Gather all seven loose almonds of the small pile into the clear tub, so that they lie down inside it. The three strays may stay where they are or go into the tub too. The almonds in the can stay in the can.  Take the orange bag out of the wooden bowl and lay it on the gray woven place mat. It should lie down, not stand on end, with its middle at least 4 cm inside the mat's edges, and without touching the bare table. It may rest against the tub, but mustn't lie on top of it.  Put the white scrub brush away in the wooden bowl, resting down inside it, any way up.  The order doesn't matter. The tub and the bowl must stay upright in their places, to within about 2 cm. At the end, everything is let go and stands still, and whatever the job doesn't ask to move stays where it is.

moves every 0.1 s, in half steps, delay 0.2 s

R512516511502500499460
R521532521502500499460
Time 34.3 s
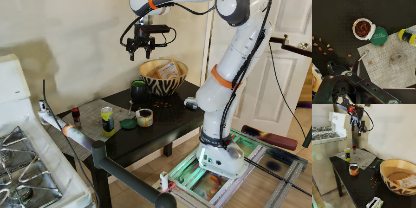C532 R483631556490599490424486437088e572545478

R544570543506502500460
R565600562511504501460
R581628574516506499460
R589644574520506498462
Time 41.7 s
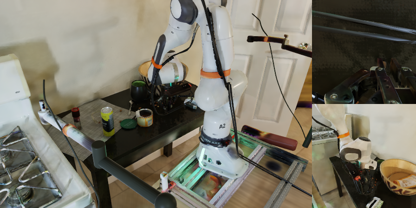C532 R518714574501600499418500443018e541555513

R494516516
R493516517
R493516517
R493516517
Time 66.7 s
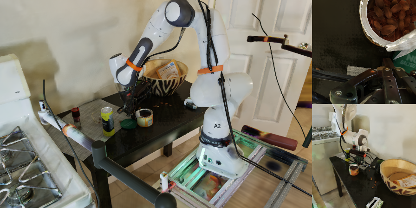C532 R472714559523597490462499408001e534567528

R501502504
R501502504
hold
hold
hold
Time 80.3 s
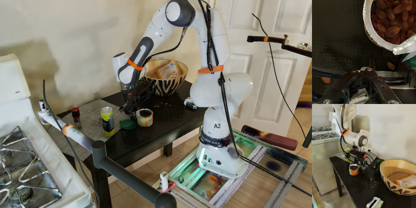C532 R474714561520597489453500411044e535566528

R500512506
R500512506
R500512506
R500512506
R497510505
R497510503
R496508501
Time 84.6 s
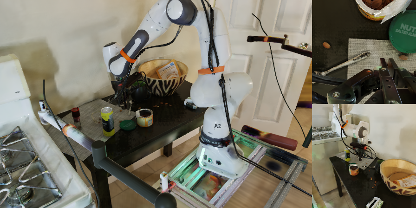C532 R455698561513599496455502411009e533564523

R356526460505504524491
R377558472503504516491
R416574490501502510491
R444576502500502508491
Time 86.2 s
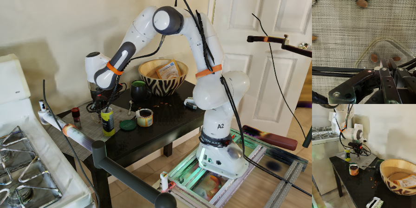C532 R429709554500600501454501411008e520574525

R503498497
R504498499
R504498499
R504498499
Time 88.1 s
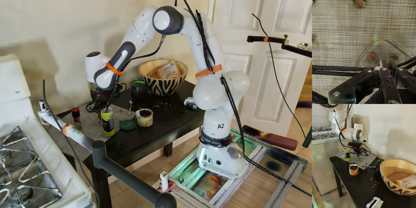C532 R429709553500600500454500411008e520574525

R500500500500500500508
hold
hold
hold
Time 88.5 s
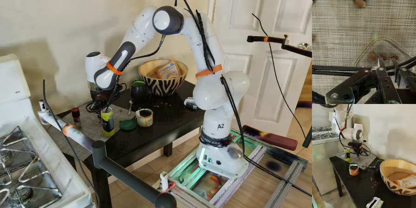C532 R429709553500600500454500411015e520574525

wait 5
R500482500
R500466500
R533442511
R566424520
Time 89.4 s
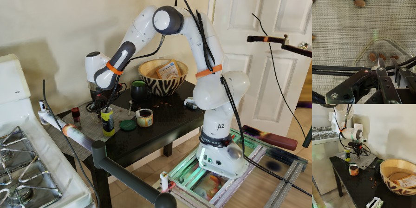C532 R428708554500600501454500411015e521572524

R619430535502502506535
R661442548505504509535
R686464555511504517532
R694480556515506523523
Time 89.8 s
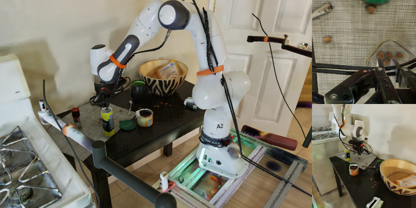C532 R438699559496600501453499412028e529565521

R691494553516506525514
R685502553516504525505
R664508551513502521500
R645514551511502517500
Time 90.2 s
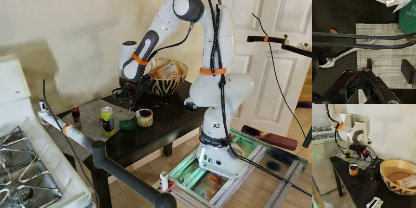C532 R466698571484598509450500414051e544556517

R614518547508500512500
R589520546504498507500
R561522542502498506500
R541524540
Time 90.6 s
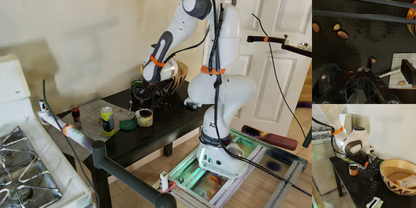C532 R490701579479597514448501414051e553554517

R524530537500498506500
R517534537499496504500
R510540539499496504500
R504542543499496504500
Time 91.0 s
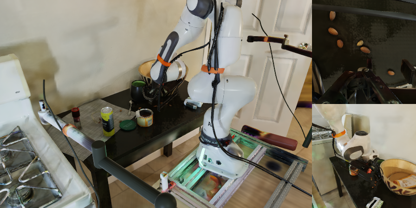C532 R499704584479597515448501415051e557555521

R491544540499496504500
R479548535499496504500
R471546528499494504500
R465544523499494504500
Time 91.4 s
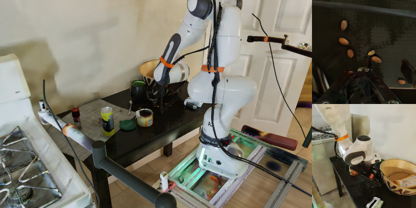C532 R503708588478597515447501415051e558558526

R466538521499494504500
R468532520e480530537
R472528519e480528531
R472526517
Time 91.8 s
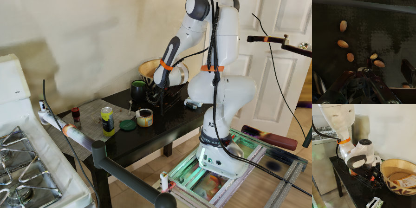C532 R502713589477596514448500415051e556561530

R471520515
R473516514
R477514515
R479512515
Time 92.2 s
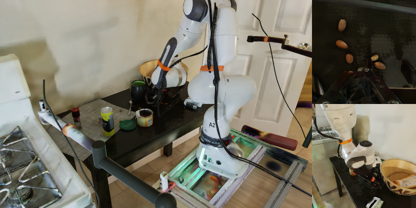C532 R501714589477596514449500414051e555562531

R481510514
R486508508
R491506505
hold
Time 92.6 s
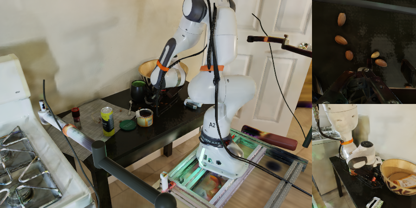C532 R498716591476596514449500414051e554564533

hold
R503498497
R503498497
R503498497
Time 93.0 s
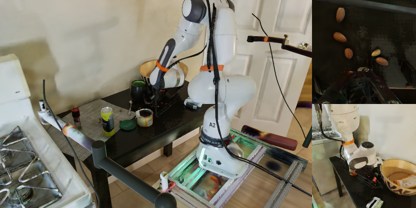C532 R498716591476596514449499414051e554565534

R503496497
R503494497
R503494497501500498460
R503494497501500498460
R503496495499500498460
R502498491498500499463
R504500493498502499472
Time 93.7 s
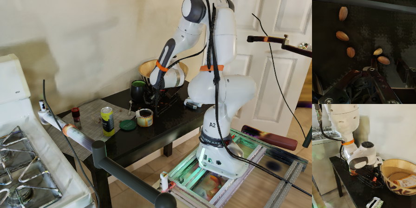C532 R497716592476596515450500414028e554564534

R506500492498502499482
R506500492498502499484
R506500492498502499484
R506500492498502499484
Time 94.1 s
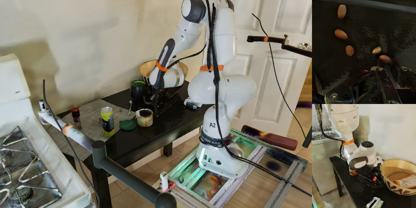C532 R497716592476596515450500414017e553564533

R506500492
R506500492
R506500492
R506500492
R506500492
R506500492
R506500492
R506500492
R506500492
R506500492
R506500492
R506500492
R506500492498502499528
R506500492498502499528
R506500492498502499527
R504500493498500499518
R502498493498500499509
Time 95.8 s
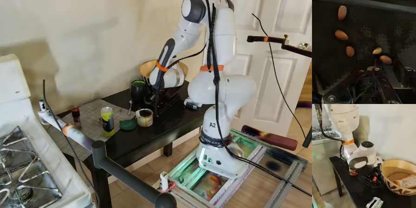C532 R498716592476596514449500414035e553564533

R501496498
R501496498
R499496498
R499496498
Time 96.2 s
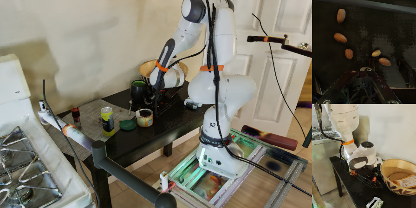C532 R498716591477596514449500414044e553564533

R498496501
R498496501
R498496501
R498496499
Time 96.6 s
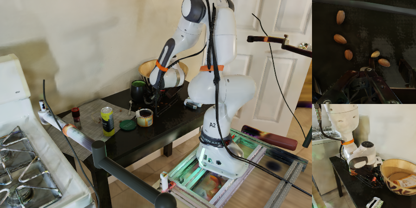C532 R498716591477596513449500414044e553564533

R499494496
R498496494
R500496494
R501498496
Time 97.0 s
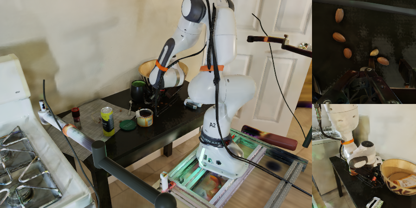C532 R498715590477596513449500414044e553564533

hold
hold
hold
hold
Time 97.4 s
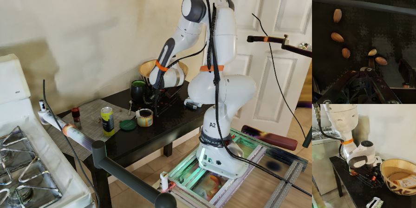C532 R498715590477596513449499414044e553563532

hold
R500500500502500501460
R500500500502500501460
R500500500502500501460
R501500502502500501469
R499500504502500501479
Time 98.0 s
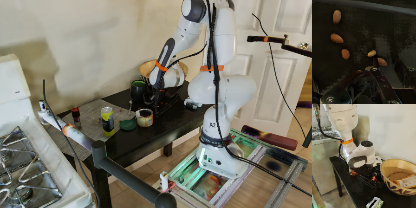C532 R498715589477596513449499414022e553563532

R499500504502500501485
R501502502502500499485
R501502502500500500485
hold
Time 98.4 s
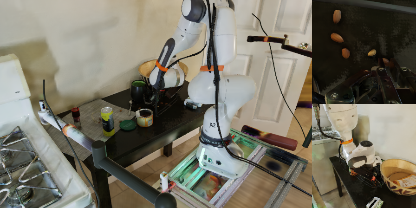C532 R498715590476596514449500414015e553563532

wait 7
R497484497
R496468493
R467446468
R443430442
R409424412496492493490
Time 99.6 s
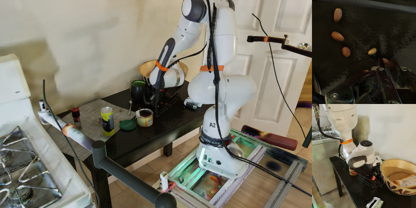C532 R496713590476596515449500414015e553562530

R385424397496484487490
R368430394494472481490
R359436400494462475490
R354448417493454471490
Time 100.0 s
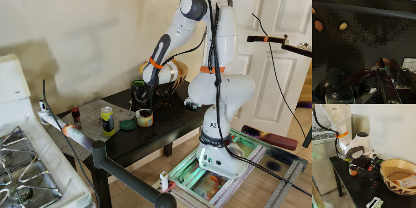C532 R480704577477597511456500410015e548557521

R351458434493450469490
R346474446493452471490
R339488452492454473490
R330512455491462478490
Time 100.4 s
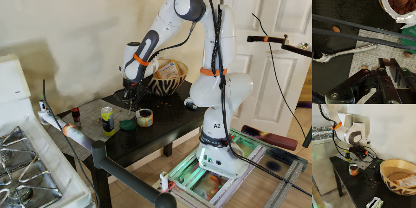C532 R459695563490599505480503402015e539556514

R322530455492470481490
R346558467492482488490
R370578476493492492490
R419584493496498495490
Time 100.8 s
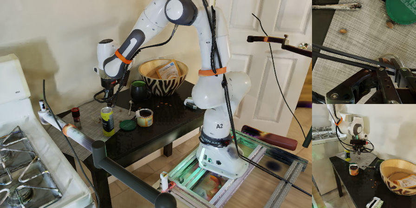C532 R436695555498600502498502400015e529563517

R453580504
R476562509
R481544508
R481524506
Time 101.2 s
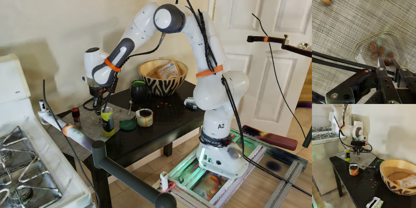C532 R428706553500600500499500400015e520572522

R482514501
R482508501
R483506499
R484508501
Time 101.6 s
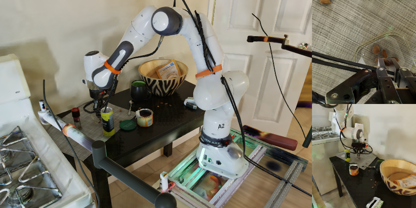C532 R427708554500600500499500400015e519574524

R485508500
R487508500
R489506499
R494504500
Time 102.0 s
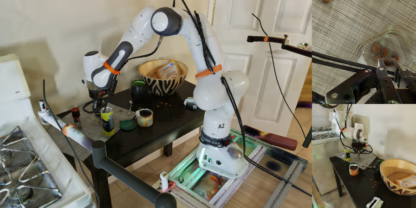C532 R426708554500600500499500400015e518575524

hold
hold
hold
hold
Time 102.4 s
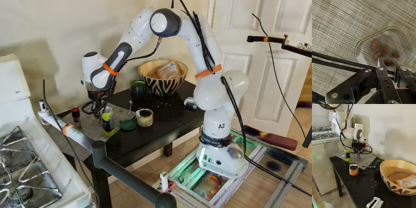C532 R425709554500600500499500400015e517576524

hold
R502498499500500500514
R502498499500500500512
R502498499500500500512
hold
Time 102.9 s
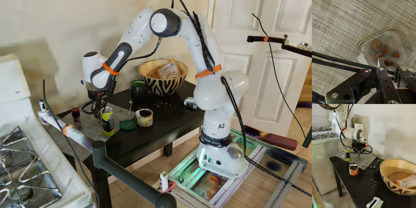C532 R425709554500600500499500400023e517576524

hold
hold
hold
hold
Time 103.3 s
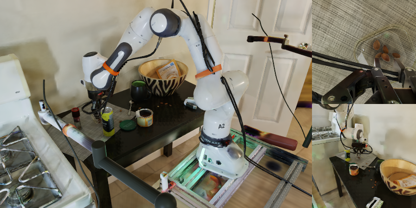C532 R425709554500600501499501400027e518575524

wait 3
R502480499
R502462499
R538442509500502500500
R575428515498504499500
R633440527498530501493
R677454534499552504493
R695474537501576510500
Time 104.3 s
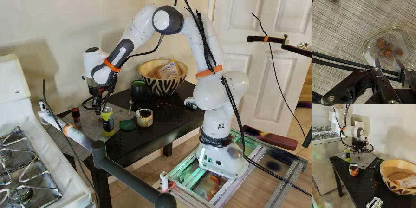C532 R430702559499600503495502400025e523570522

R701488536504592513500
R696498535507602515500
R688502533507608517500
R684506541507604517500
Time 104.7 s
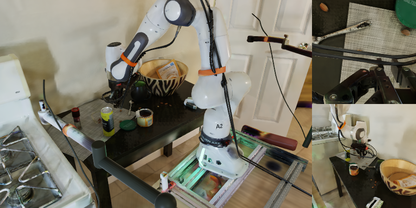C532 R456700568495600506455503411020e534560518

R681510548507598517500
R679516561504570513500
R676522570502546508500
R652528574499524504500
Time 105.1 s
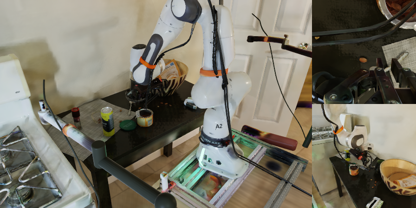C532 R482703578492599514419502442020e542555515

R627534575499512502500
R580540557
R542548542
R511550524
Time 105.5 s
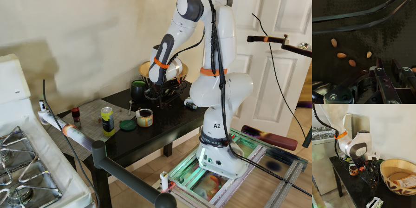C532 R504706589493598516413502452020e547556519

R495548518
R492540515
R492534515
R494530514
